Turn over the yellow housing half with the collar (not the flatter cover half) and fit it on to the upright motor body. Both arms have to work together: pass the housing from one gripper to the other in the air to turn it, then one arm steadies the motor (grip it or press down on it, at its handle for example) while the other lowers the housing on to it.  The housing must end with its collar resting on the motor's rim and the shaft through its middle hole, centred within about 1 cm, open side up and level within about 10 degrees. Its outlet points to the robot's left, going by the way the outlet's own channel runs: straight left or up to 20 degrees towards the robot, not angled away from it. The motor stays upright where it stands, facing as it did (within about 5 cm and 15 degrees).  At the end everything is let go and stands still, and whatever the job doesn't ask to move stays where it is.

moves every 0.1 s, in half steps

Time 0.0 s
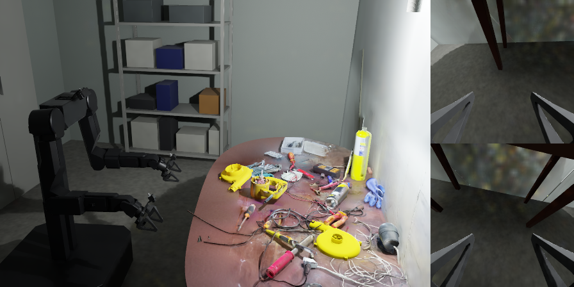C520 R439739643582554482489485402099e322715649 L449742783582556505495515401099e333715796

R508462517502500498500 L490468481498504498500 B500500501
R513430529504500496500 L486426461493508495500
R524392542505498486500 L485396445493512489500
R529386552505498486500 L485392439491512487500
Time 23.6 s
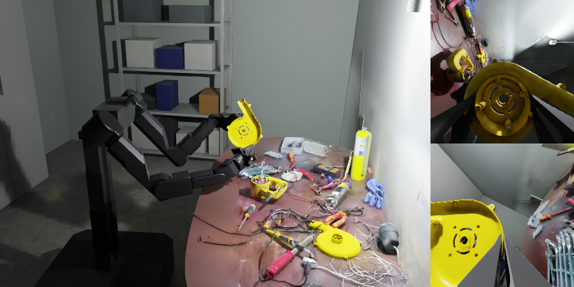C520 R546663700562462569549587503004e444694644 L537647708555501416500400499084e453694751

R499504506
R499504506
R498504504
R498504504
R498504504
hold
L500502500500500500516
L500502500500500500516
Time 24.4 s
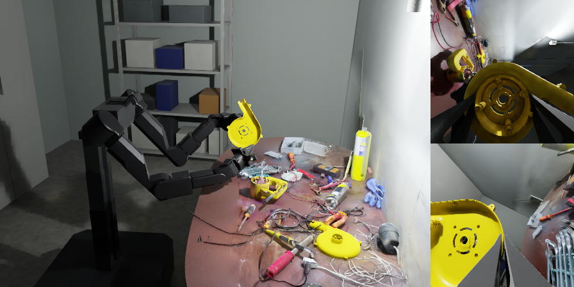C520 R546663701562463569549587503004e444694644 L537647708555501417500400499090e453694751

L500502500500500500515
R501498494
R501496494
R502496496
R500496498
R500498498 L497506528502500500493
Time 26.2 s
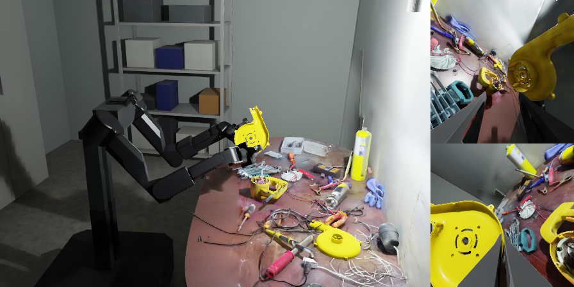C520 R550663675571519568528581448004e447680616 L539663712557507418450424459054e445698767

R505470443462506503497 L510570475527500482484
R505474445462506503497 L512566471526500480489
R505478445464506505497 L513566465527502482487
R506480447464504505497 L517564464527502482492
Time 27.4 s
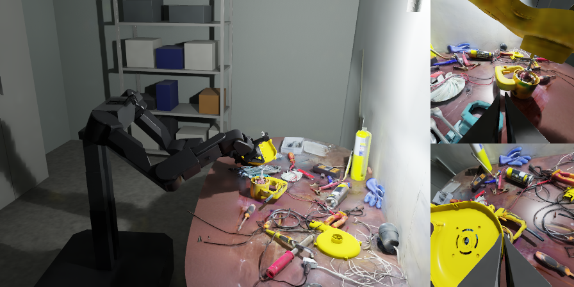C520 R553664649568568529511530405004e454655603 L551686692563516424425486435007e455690767

R508498471488506501497 L503516462506504497492
R505498469488506503497 L505512465507502493492
R507496469488504503497 L505512461507502493500
R507492469490504501497 L503510462505504494500
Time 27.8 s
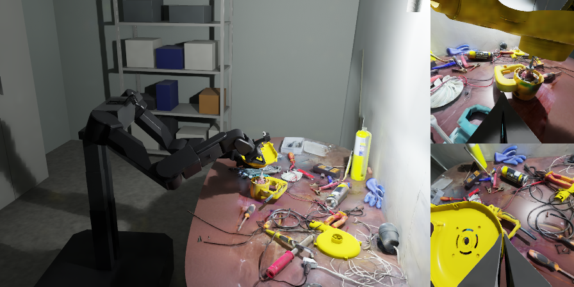C520 R554664646567571523510523403004e455653603 L553688688564516425425493434000e457688765

R506496471490506501497 L501510466506504496500
R506498473490506501497 L501510470506502497500
R504496476492504501497 L501508468506502496500
R506494475492504501497 L501508466506504496500
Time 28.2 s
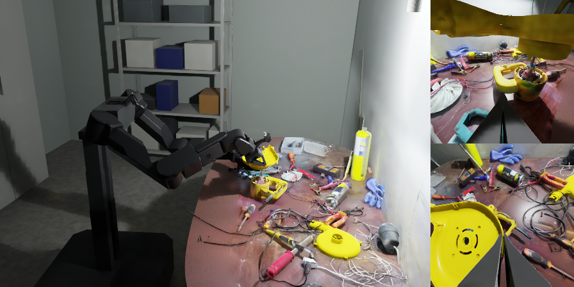C520 R554665644566573519508517402004e455651603 L554689686565517425424499434000e458687764

R504494478494504501497 L499506470
R504492482 L498504478
R503492484 L496504480
R503492484 L494502480
R503492484 L494502480
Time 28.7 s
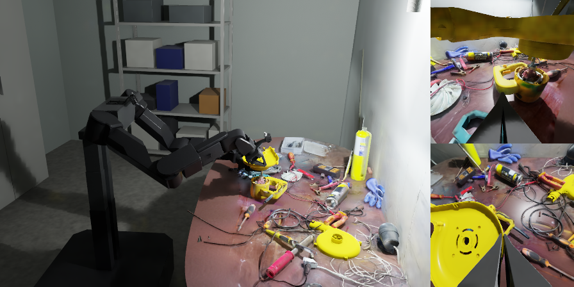C520 R554665643566573517508516402004e455651603 L555690685564517425424500435000e459686763

R503492484 L494502478
R503494488 L496502482
R501498494 L499500492
hold
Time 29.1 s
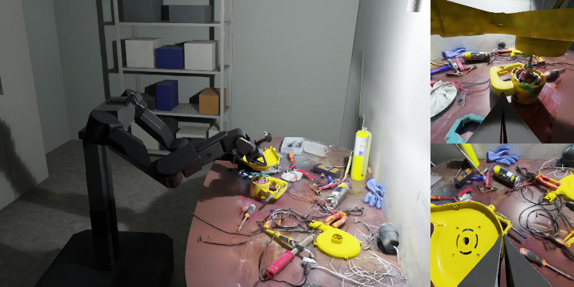C520 R555664641566573516507516401004e455650602 L554690683563517425423500436000e460685762

hold
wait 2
R500506498 L519500490494500497500
R502512496 L538498481491500493500
R500512496 L531506481
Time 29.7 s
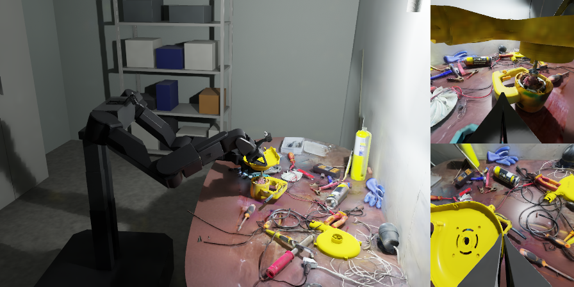C520 R555664641567573516507515401004e455650602 L559688681564511424424501436000e463682759

R500518496502502504497 L518514476496500500500
R498522496 L514520477494500499500
R498522498 L510528477498500502500
R498520500 L502518480
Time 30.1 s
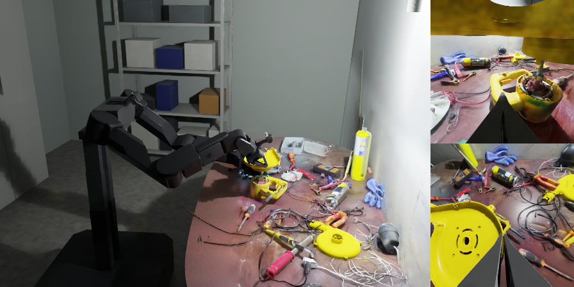C520 R555665640567573515506515401004e455650602 L561691677564508424423500436000e466678755

R498524500 L497514484
R498526500502502504497 L493516487
R496524500 L493512487
R496522502 L493516487
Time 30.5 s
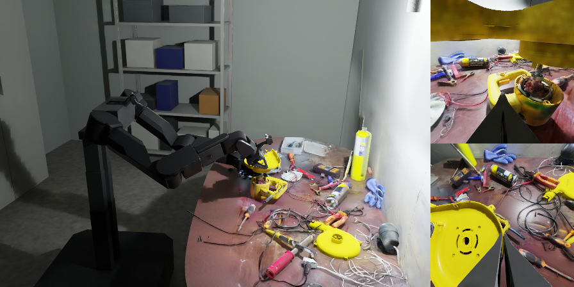C520 R555667640566573515505516401004e455651602 L561692675564508424423500436000e466678753

R496522504 L491518487
R498524502 L491520487
R498522502 L493514489
R496520502 L493512491
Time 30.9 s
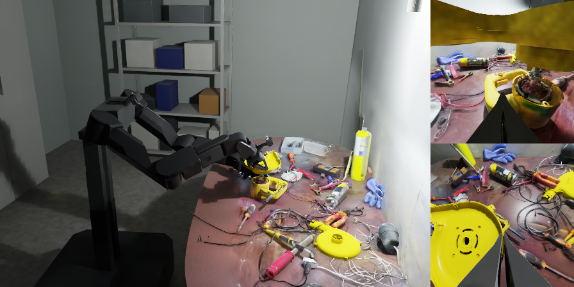C520 R556668639566573515505516401004e455651602 L560692673564507424423500436000e466678752

R496516504 L494512495
R496514504 L496510494
R496514504 L496508494
R496514504 L496510494
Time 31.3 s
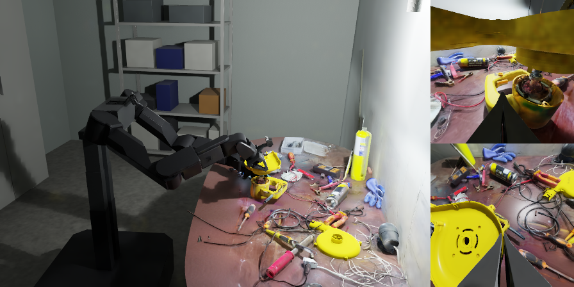C520 R555669639566574515505516401004e455652602 L560692673564507424424500436000e466678752

R496512504 L496508494
R498504504 L496508496
R500500504 L496506496
R500500504 L496508498
L496508498
R500500504 L496506498
R500500504 L496506498
L496506498
L496506498
L498506498
L496506498
L498506498
R500508502 L498506498
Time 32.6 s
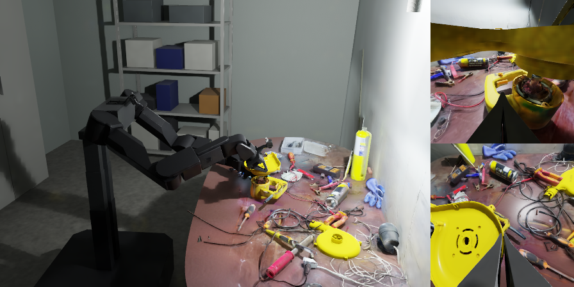C520 R555670639566574515505516401004e454652602 L560692673565507424424500435000e466678752

R498516504 L498506498
R498518502 L498506498
R498518500 L498506498
R500514500 L498506498
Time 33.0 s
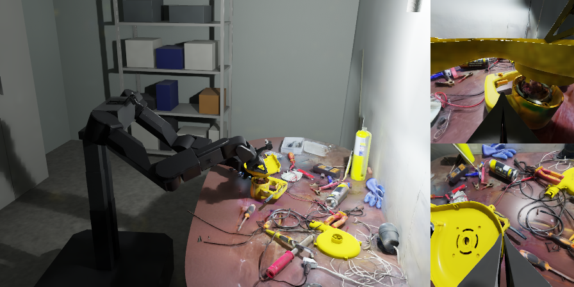C520 R555672640566574515505516401004e454653602 L560692673565507424424500435000e466678752

R500512500 L498506500
R498516498 L498506500
R500518496 L498506500
R500522498 L498506500
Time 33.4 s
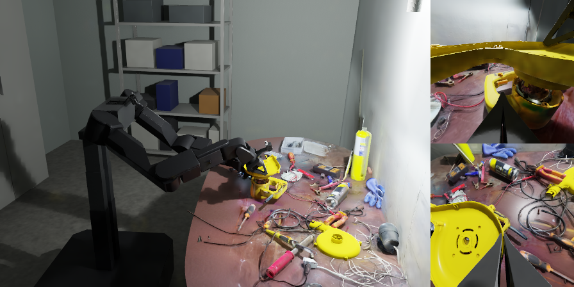C520 R555674640566573515505516401004e454654602 L560692673565507424424500435000e466678752

R500520498 L498506500
R500514496 L498506500
R500508496 L498506500
R500506496 L498506500
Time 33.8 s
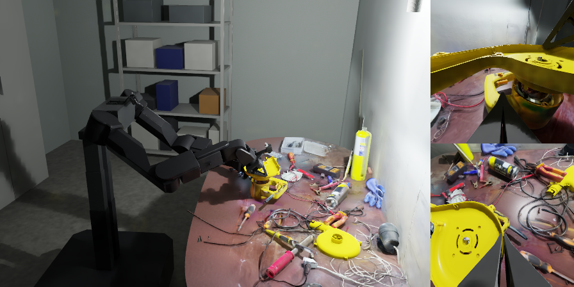C520 R555675639566574515505516401004e453655602 L560692673565507424424500435000e466678752

R500506496 L498506500
R500506496 L498504500
R500504496 L498506500
L498506500
L498506500
L498506500
L498506500
L498506500
L498506500
L498506500
R500512504 L498506500
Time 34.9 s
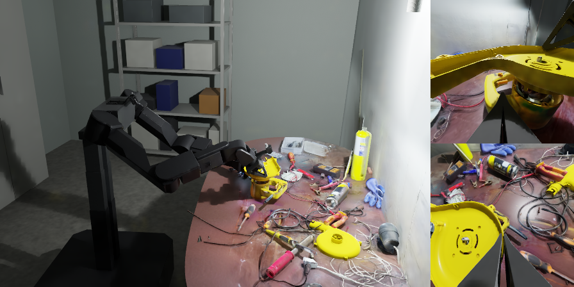C520 R555676639566574515504516401004e453655602 L560692673565507424424500435000e466678752

R501520506 L498506500
R499522506 L498506500
R501520506 L500506500
R502516506 L500504500
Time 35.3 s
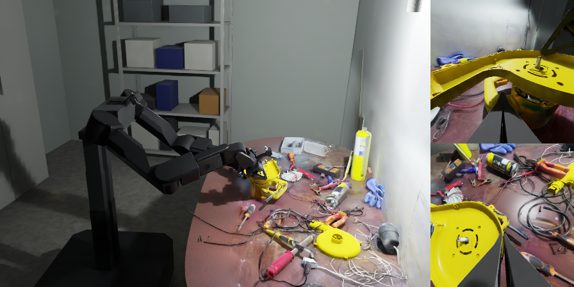C520 R555679639566574515504516401004e453657602 L560692673564507424424500436000e466678752

R501516506 L500506502
R500518506 L500506502
R500518506 L500506502
R499520506 L500506502
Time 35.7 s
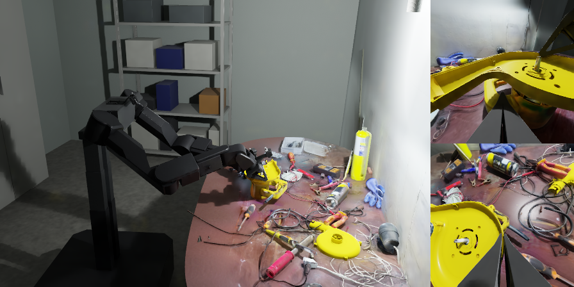C520 R555680639567573515504516401004e453657602 L560692673564507424424500436000e466678752

R499518506 L500504500
R497518506 L500506502
R496518504 L500506502
R497518506 L500506500
R499518506 L500506502
R499516506 L500506502
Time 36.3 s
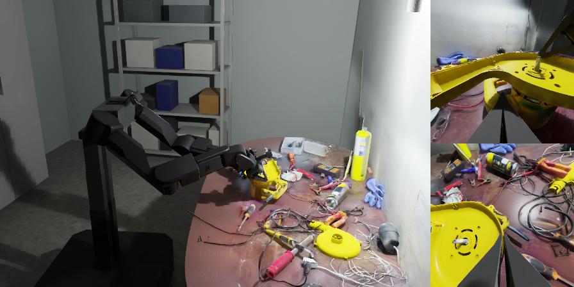C520 R556681639567573515504517401004e453658603 L560692673564507424424500436000e466678752

R499514506 L500506502
R496510504 L500506502
R498508504 L500506502
R498502504 L500506502
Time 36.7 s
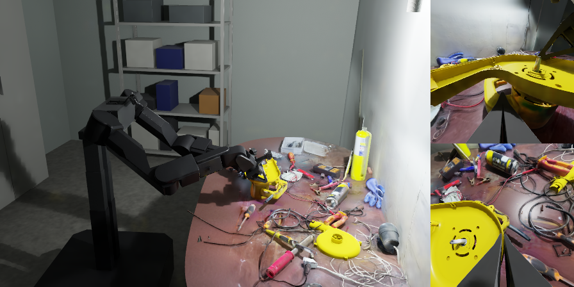C520 R555682639566573515504517401004e453658603 L560692673564507424424500436000e466678752

L500506502
L500506502
R498502504 L500506502
L500506502
L500506502
L500506502
L500506502
L500504502
L500506502
R500492502 L500506502
R500482500 L500506502
R500480498 L500506502
R501478494 L500504502
R503484494 L500506502
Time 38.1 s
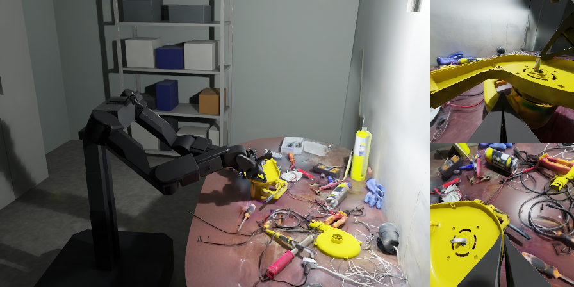C520 R555682640565574515504517401004e453658603 L560692673564507424424500436000e466678752

R503490492 L500506500
R503494492 L500506502
R503496492 L500506502
R501496492 L500506502
R501498492 L500506502
